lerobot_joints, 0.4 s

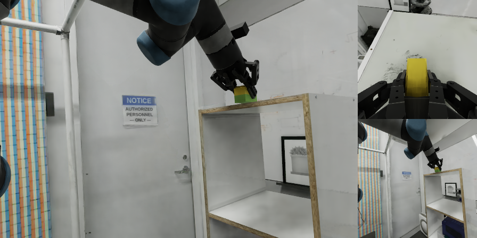R joints -208 -85 107 -151 -65 -28, 661 -76 334, 70 11 -71, 16 -99 0, 30. Camera 151 -467 252, 59 81 4, 81 -58 -7
{"j1.pos": -207.5, "j2.pos": -84.5, "j3.pos": 106.8, "j4.pos": -151.0, "j5.pos": -64.9, "j6.pos": -28.0, "grip.pos": 35}

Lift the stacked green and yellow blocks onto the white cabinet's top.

{"j1.pos": -207.6, "j2.pos": -84.2, "j3.pos": 107.0, "j4.pos": -151.4, "j5.pos": -64.9, "j6.pos": -28.0, "grip.pos": 0}
